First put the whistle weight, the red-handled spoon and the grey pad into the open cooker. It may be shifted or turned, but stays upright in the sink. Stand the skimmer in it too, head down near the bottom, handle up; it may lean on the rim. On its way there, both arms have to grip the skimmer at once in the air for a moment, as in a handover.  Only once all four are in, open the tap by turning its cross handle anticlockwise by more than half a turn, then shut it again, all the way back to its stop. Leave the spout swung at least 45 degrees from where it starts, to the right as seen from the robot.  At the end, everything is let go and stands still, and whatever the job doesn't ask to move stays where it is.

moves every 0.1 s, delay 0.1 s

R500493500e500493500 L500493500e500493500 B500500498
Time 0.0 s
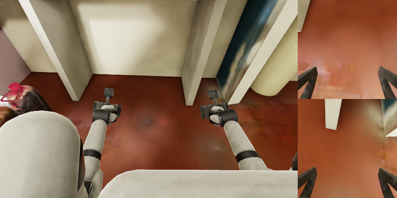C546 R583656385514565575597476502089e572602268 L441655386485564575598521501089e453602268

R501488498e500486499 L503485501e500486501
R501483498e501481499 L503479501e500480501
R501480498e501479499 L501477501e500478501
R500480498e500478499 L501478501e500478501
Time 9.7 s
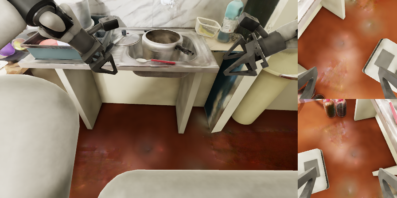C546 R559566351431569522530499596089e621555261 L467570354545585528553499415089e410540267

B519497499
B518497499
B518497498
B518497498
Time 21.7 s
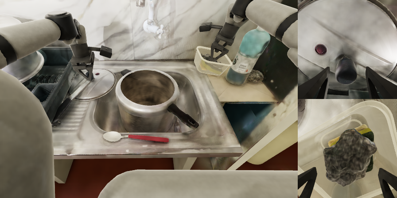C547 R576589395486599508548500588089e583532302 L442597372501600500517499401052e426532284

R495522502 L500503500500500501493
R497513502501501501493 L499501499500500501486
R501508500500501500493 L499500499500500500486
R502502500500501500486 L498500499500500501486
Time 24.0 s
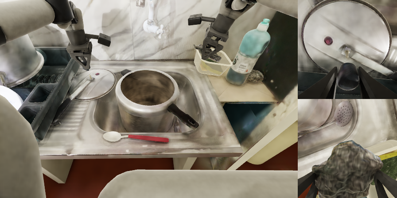C547 R555575375478597509534499594074e596521291 L443584372500600500516500401031e428524283

R458506452500490503490 L500493502
R457509452499490503490 L500493502e505489500
R453509457499491503490 L500493502e506487500
R450509461500491503490 L501489504
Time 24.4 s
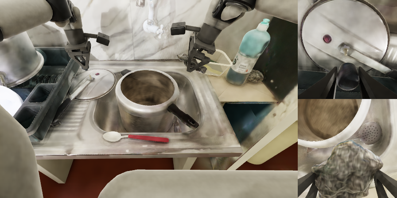C547 R537576358472596508521498598074e600523288 L441584371501600498517498402031e429523283

R443509475500494502490 L503490504
R436509486499495502490 L502496501
R446507496499497502490
R460506499
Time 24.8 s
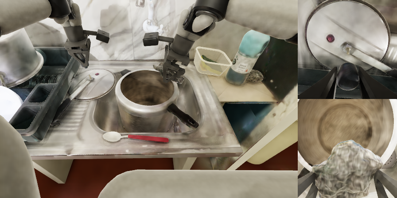C547 R512580350469595506513498599074e593528295 L442581372501600501517501401031e429521282

R480503500 Le505492500
R493501499 Le504493501
L500497501
L501497501
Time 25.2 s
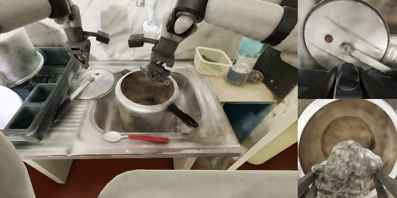C547 R507580350468595505513499599074e587531299 L442583372501600500517500401031e430520282

hold
hold
hold
hold
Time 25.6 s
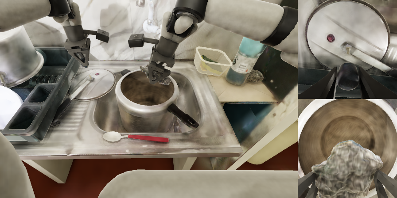C547 R507580350468595505513499599074e587531299 L442582372501600501517501401031e430520282

hold
hold
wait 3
R499511500499500493490
R498523499498499486490
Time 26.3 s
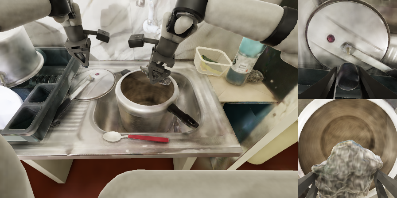C547 R508582350470595505514499599074e586530300 L442582372501600501517500401031e430519282

R497538497497498482490
R498544497498498481490
R503554497498499486490
R504559496498499492490
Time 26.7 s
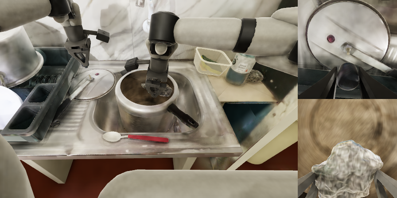C547 R509603350498600502512499599074e574532303 L442582372501600501517500401031e430519282

R503560498499500497490
R501559498e492531502
R497548498e492524501
R493539496
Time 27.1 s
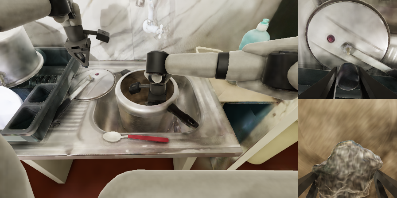C547 R512624350502600501514498599074e570543305 L442582372501600501517500401031e430519282

R493530499
R495528499
R497517498499499501514
R497505498499499501514
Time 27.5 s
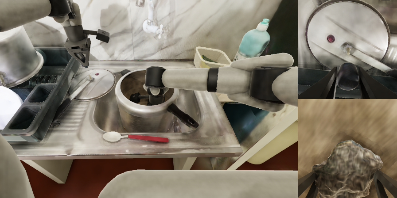C547 R511638349501600500514500599076e568551304 L442582372501600501517500401031e430519282

R497497501500500501510
R497496501
R497497501
R497497501
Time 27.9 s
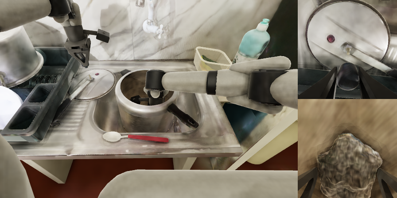C547 R511638348501600500513500599086e568552304 L442582372501600501517500401031e430519282

R498497501
R499498501
R500498501
R499498500
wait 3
R499482500
R499466500
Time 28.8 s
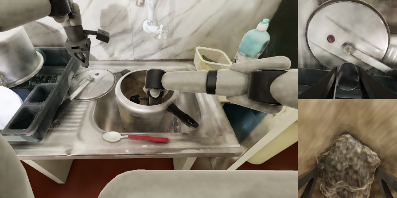C547 R510636349501600501513499599086e568549304 L442582372501600501517500401031e430519282

R498447501500500500493
R500440501500500499493
R503433502501501504500
R502430501501500509500 Le505493501
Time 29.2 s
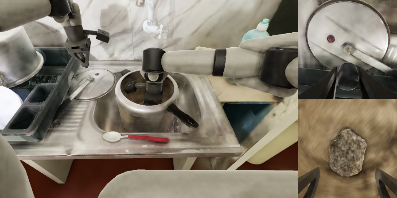C547 R507612349497600502511499599079e572538304 L442582372501600501517500401031e431519282

R509431501502501516500 Le505492501
R511432500502501522500 L500496502
R514449480502501520500e555492475 L500496502
R515468459501502516500e552503473
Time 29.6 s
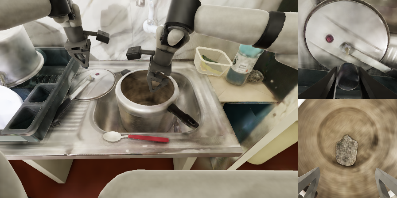C547 R508586349473596506512497599079e586530299 L442582372501600500517500401031e431518283

R508490438499500512500
R506501434499501509500
R506514430498500508493 L515499492501496498490
R505517431498500508493e532496466 L530500483501492495490e499488491
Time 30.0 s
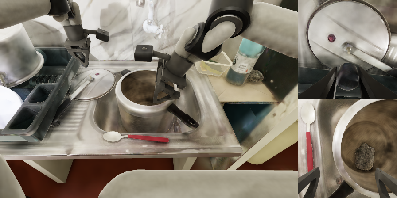C547 R508580321453588508511497599076e603533287 L444582372502600502519501402031e431517282

R506518447498501506486e525449457 L548499473503489492490e496487487
R509511467501502504486 L555496470505485491490
R508501491504502501486 L558497466504484490490
R506498500502501499486 L556499465504483490490
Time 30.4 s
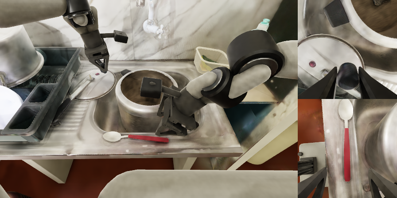C547 R510586304447585505511500599057e610525276 L465582361513599507534502406031e430515279

R502499501500500500486e496481493 L558499466504484490490
R502500500500500500490e495478492 L556503465503485490490
R502498502 L543506471501488492490
R502499501 L533507476499491494490
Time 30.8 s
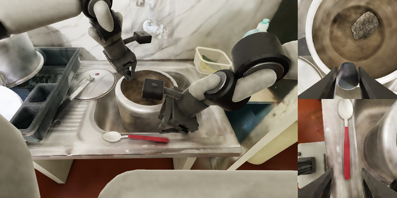C547 R510586304447585507511498599040e609518273 L489580348525595519555502417031e427520279

R501502498 L515503489500495497490
Re496487496 L506500496
Re496487496
R500497502 L501501498
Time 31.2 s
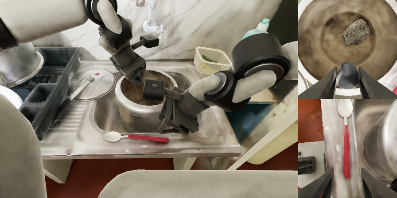C547 R511587304448585507511498599039e609517273 L494581345527594522561501421031e427524281

L501500498
hold
hold
hold
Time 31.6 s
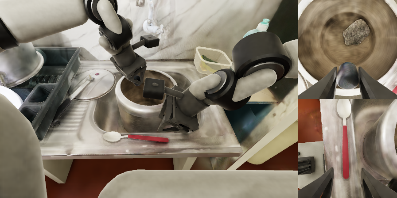C547 R511586304447585508511498599039e609516272 L494581344527594521561501421031e427524281

hold
hold
hold
R491512499499499500500 L501513501497500504504
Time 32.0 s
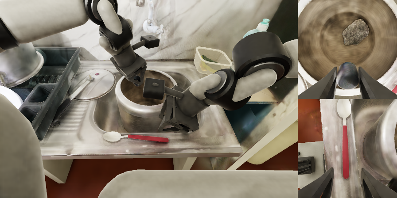C547 R511587304448585507511498599039e608517273 L494581344527594521561500420031e427524282

R482526498499498500500 L503526502494500507500
R475534496500497500494 L503543503490500513500
R473535496500496500494e476522534 L503553504488500516500e536513534
R476529499500497500495e477517527 L504559502489501515500e538514531
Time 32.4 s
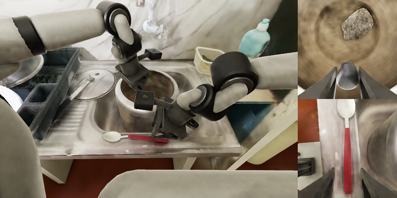C547 R504598303448585504509501600035e604523282 L494595345515598510562499421031e433529289

R481523502 L503554501491501513500
R488510502502500501494 L502549502495500507500
R496504500501500501488 L501552498498501503500
R499499500501500501488 L497548493e506514502
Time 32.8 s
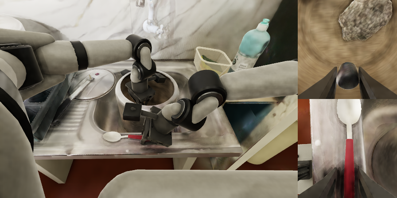C547 R498606303448585503508501600023e597529289 L496621345500600501560501420031e445538298

R500499500501500500488 L493538494e503506500
R500498500501500500489e497491500 L493525499
R499498500501499500491e496490500 L494520502
R500499501501500499492 L497513499500499500515
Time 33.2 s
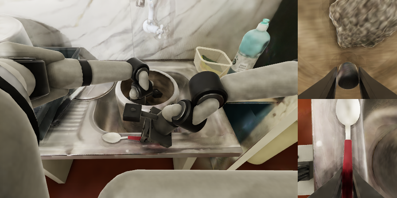C547 R498606303447585504508500600013e597528289 L493633343499600500560501420031e446542298

R500499502501500500495 L498506497499499500515
R499499500500500500495 L499500500500500500511
R500499500500500500504 L499498502
L499498501
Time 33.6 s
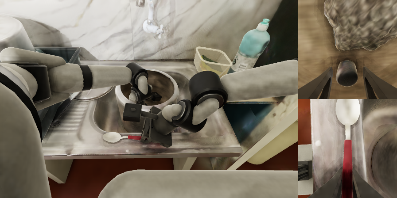C547 R498606303447585504508500600013e597527289 L493636342500600499561500421045e446544298

L498498501
L498499501
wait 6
L503485502
L505472505
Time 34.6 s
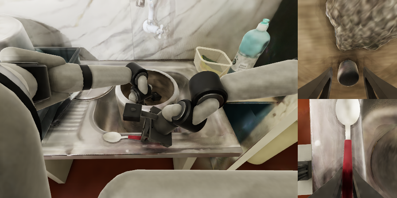C547 R498606304447585504508499600013e597527289 L492636343500600500561500421045e446543298

L508455507
L509444509
L507437506503500497500
Re497491500 L502435503504499495500e493451486
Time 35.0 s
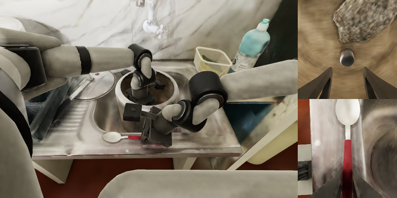C547 R498606304447585504508500600013e597527289 L496619344501600499560499420045e446534297

R500485500e499482496 L497434501509499490500e479449472
R501471501 L498432503515499484500
R504451505 L489436497514499482500
R511442510 L479439494512500483500
